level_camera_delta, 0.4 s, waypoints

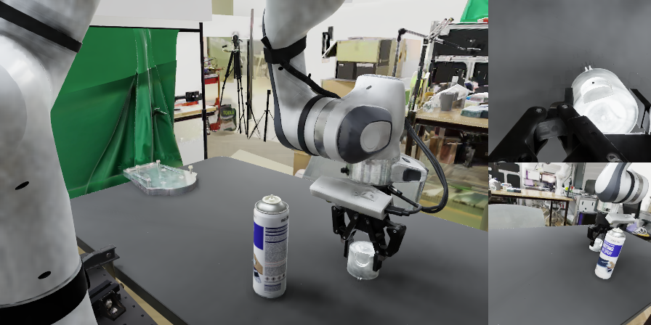R 229 401 619, 2 100 0, -66 1 75, 58. Camera 436, 0 31 95, 100 0 0

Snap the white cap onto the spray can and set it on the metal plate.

R493479496499500502459
